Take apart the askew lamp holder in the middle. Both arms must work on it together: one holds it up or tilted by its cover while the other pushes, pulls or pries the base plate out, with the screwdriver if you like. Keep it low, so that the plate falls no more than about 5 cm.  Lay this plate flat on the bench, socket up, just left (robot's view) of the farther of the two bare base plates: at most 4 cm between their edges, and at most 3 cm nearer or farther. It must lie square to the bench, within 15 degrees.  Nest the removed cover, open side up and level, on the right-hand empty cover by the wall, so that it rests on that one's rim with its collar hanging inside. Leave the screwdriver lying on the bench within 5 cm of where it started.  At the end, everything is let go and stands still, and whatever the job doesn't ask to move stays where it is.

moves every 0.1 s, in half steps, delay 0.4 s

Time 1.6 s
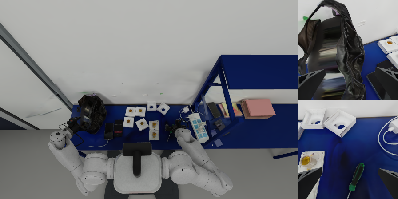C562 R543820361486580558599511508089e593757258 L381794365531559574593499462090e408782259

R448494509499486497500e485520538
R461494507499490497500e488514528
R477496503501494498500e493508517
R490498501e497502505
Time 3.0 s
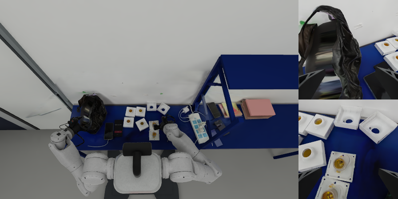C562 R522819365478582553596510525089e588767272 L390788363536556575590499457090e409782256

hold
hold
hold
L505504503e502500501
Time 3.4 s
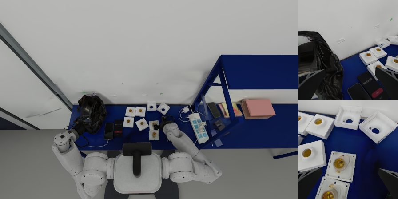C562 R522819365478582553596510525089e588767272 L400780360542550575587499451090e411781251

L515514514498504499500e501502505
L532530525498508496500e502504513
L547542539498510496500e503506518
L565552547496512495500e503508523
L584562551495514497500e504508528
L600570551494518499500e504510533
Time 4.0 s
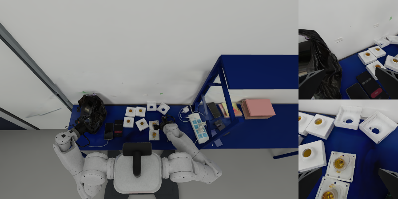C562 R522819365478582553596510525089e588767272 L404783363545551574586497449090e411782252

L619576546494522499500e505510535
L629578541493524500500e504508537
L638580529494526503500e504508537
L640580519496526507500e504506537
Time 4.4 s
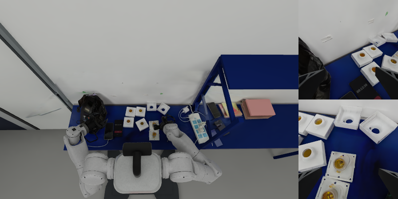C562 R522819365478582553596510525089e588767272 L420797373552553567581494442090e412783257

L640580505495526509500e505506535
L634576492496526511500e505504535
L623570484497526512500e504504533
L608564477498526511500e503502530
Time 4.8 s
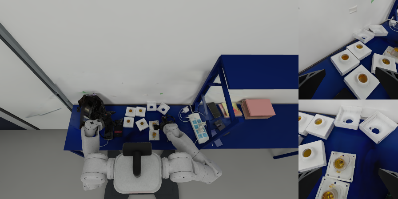C562 R522819365478582553596510525089e588767272 L447814379561557555570493429090e413785264

L590556476500522512500e501502526
L569546478501518510500e500500521
L549534480502514508500e501500514
L525522489501506505500e499500509
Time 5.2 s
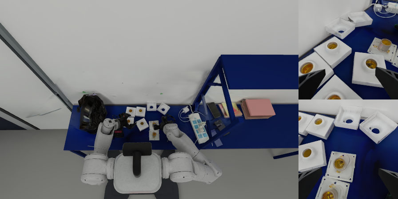C562 R522819365478582553596510525089e588767272 L473829376565563542556496418090e414786270

L511508497e500500504
hold
hold
hold
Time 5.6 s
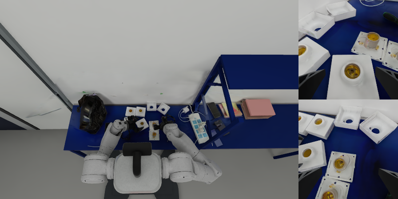C562 R522819365478582553596510525089e588767272 L485836372565567536549500413090e414786273

hold
L499504502
L500508500
L500510500
L500510500
L503508499
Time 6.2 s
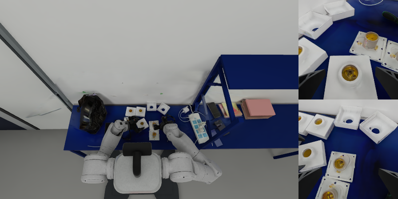C562 R522819365478582553596510525089e588767272 L485837372565567536549500413090e414786274

L504508500
L506508501
L503508502
L503508502
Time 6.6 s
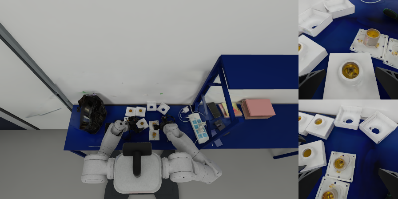C562 R522819365478582553596510525089e588767272 L484839372565567536549500413090e415786274

L503508502
L506508501
L506508501
L506508501
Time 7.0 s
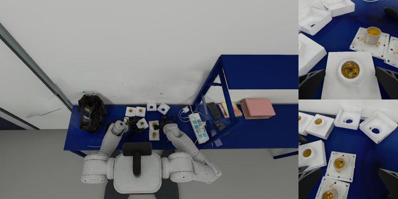C562 R522819365478582553596510525089e588767272 L485841372565567536549500413090e415786274

L503508502
L503508502
L506508501
L506506501
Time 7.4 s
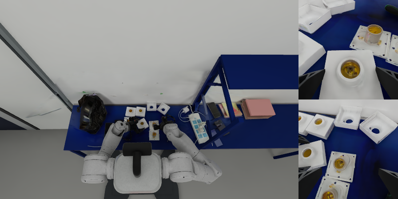C562 R522819365478582553596510525089e588767272 L485843372565567536549500413090e416786275

L506506501
L505508503
L506508501
L503504502
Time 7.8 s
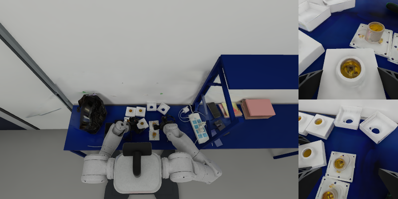C562 R522819365478582553596510525089e588767272 L486844373565567536549500413090e417786275

hold
hold
hold
hold
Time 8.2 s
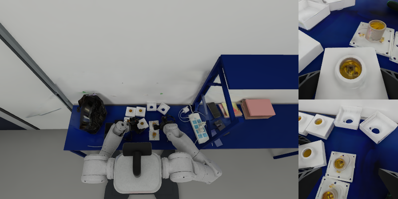C562 R522819365478582553596510525089e588767272 L486846373565567536549500413090e417786275

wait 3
L500500500500502500460
L500500500500502500460
L499470497500508500460
L498442496500514500460
L496454502502524501460
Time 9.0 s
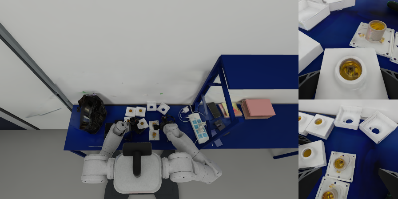C562 R522819365478582553596510525089e588767272 L487846373565567536548500412086e417786276

L496486500502534501490
L493500500502538501490
L490500501502538501490
L491498504501536503490
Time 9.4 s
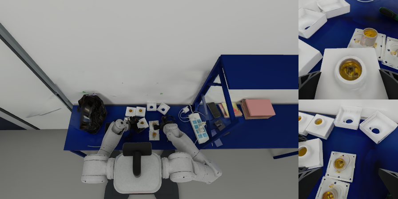C562 R522819365478582553596510525089e588767272 L487839372569567528538499408086e414785280

L491498504501536503490
L494496506502520501490
L495498509
hold
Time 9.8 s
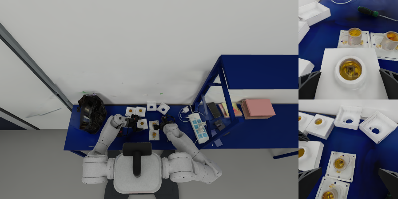C562 R522819365478582553596510525089e588767272 L487839370574567508511500401086e411782290

hold
hold
hold
R497504505496504502500e493508505
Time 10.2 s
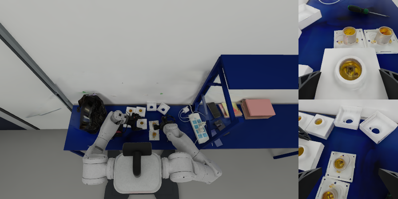C562 R522819365478582553596510525089e587768273 L486839371574567502502500400086e410780296

R486518515491514508500e473526514
R470534527484526516500e449546528
R443544530474532522500e427558546
R416544525467530525500e412558560
R393536516465522524500e405548567
R387524503466512519500e409534565
R400510497471504513500e423520557
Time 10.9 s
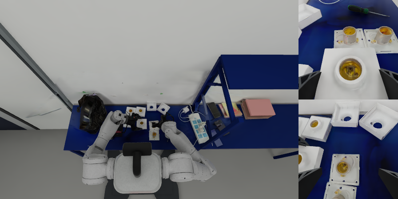C562 R516825369478586546597522507089e578775278 L486839371574567502502500400086e410780296

R435502497482500508500e451510536
R473500498494500503500e480504514
hold
hold
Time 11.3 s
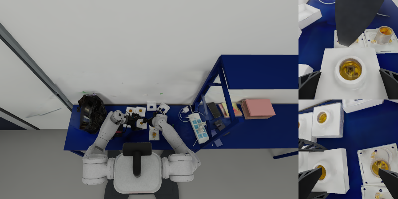C562 R495830370469591527593534490089e563782289 L486839371574567502502500400085e410780296

hold
hold
R496502502498500499465
R492502507498500499465
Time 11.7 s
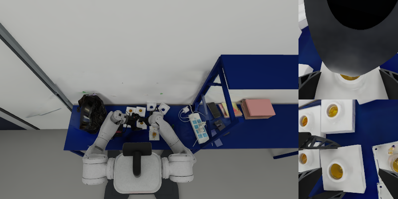C562 R492830370468592524593536489089e558783293 L486839371574567502502500400085e410780296

R492508507500500500479e517486522
R498518503e528484519
R509524501
R504520500
R502518501
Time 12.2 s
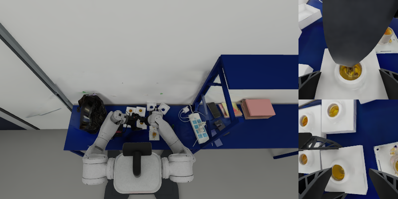C562 R489831371467591524592536488055e558783294 L486839371574567502502500400085e410780296

R501518498e512492507
R501512498e516490509 Le492494507
R503510502 Le490494506
R502512501
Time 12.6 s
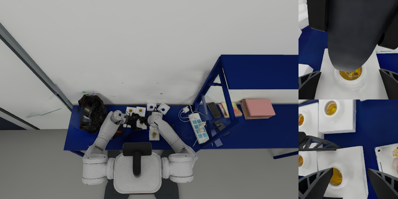C562 R490835371468592524593535489055e561781296 L486839371574567502502500400085e410780296

R502512501
R502512501
R501512498
R501510498
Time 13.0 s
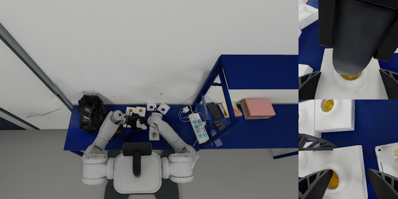C562 R490837371468592524593535489055e562781296 L486839371574567502502500400085e409780297

R501510498
R500512500 L500498500
R500512500 L501494498
R501508498e507496504 L501494498
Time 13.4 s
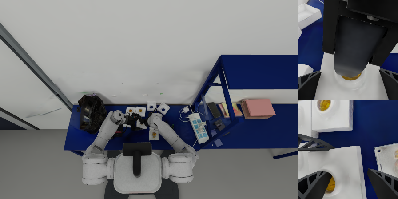C562 R490839371468592524593535489055e562781296 L486839371574567502502500400085e409780297

R501508498e509496505 L504492498
R504512498 L505490499
R505512499 L505490499
R505514499 L508486498
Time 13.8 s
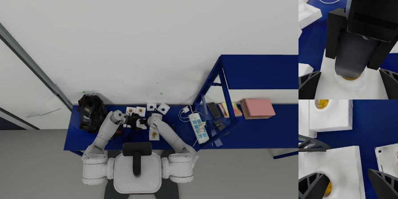C562 R490840371468591524593536489055e562781296 L485839371574567502502500400085e409780297

R508516498 L511484497
R508512498 L510486499
R508512498 L510486499e494496506
R503504499 L503496499e494496506
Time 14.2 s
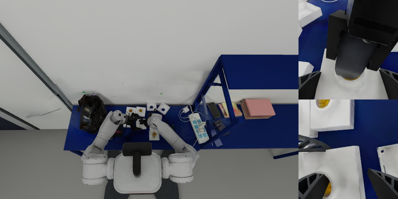C562 R489841371467591524593536489055e563780297 L485838371573568502503500400085e408779297

R503504499
hold
hold
hold
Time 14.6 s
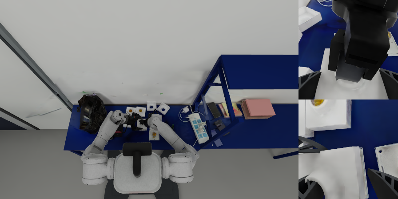C562 R490843371468592524593536489055e563780297 L486837370574567501502500400085e408779297

hold
R504490498 L500498500
R506478497499502502500 L500496500
R506470497
R506470497500500504500 L499498502
R504468498
R504468498 L500498500
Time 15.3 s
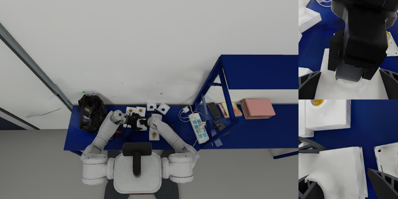C562 R491841370468592524593536488055e563780297 L487836370574567502502500400085e407779297

R501466498500500504500 L501498498
R503466499 L501496498
R503478499
R505446499499504518500 L499478497499500497490
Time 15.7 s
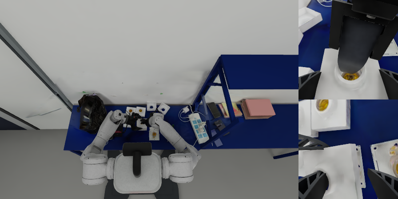C562 R492835369467591523592537488055e565779296 L486836370574567502502501400085e407779297

R512408495496508535500 L499456497
R512416507498508531500 L490450497498492483490
R499442509498506527500e526486495 L484452495499486469490
R489452507497506526500e519490495 L477466491500484468490
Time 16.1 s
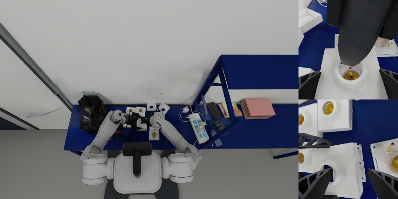C562 R492829368461589521589543486055e568778295 L486834370575567502502500400085e406779296

R493454508495506525500 L480466491500484468490
R491452508497506526500 L480466491498484468490
R492454509497506526500 L479464492499484467490
R489454507497506526500 L480462495499484467490
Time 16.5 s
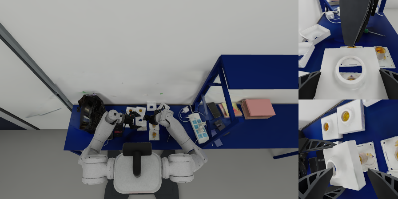C562 R493815369444580522577560480055e574775293 L484822371585552509510501401085e404780290

R489454510497506526500 L481462496499484467490
R485452510497506526500 L482460499500484465490
R483452513497506526500 L481462501499486467490
R477452512497506526500 L479462504499486467490e511506474
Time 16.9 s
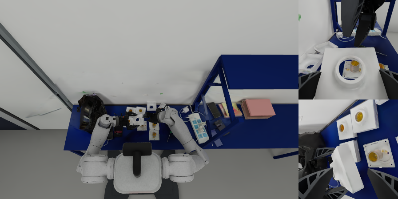C562 R491806371431569522564573475055e576775291 L479814371593530520522497402085e403781281

R476452514497506526500 L478460506499484467490
R470450515496506527500 L476462509499484467490
R469448517496506527500 L477460512500484465490
R467446518497506526500 L476460514500484465490
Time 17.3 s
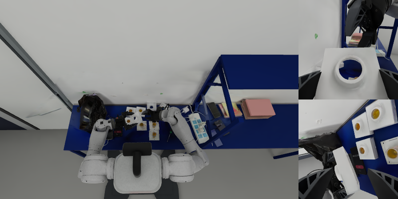C562 R487796373420556523549582470055e575776291 L475803372595506530530491405085e406783275

R465444521497506526500 L476460514499484467490
R460444521496504527500 L475458515499484467490
R460444521497506529500 L475458515500484465490
R457444521498506527500 L477458516500484465490
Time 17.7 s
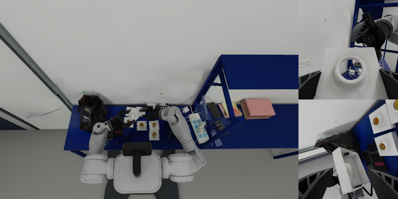C562 R481787376412541525531588465055e571778291 L469794375590483541538483409085e410784271

R458446520497506526500 L477458516500486465490
R458444520496504527500 L474458517500484465490
R457444519496504527500 L474458517501484466490
R474464513498504515500 L488476509500492479490e517502498
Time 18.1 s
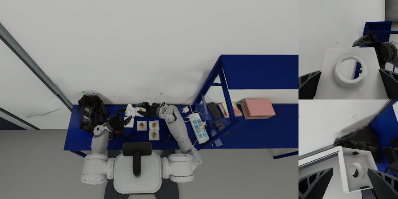C562 R473777380407525528513591461055e564781293 L463784379577462551543473414085e417786269

R490484501 L499496502500498493490
R500492500 L503504499
R500492500
R500492500
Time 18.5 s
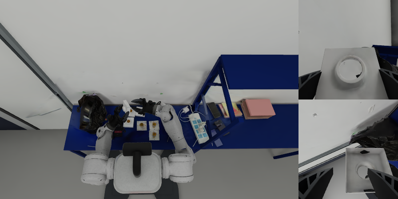C562 R466768383405511530497590458055e558783295 L458776382562447557545464418085e422787269

R500492500
R500494500
R500496500
hold
hold
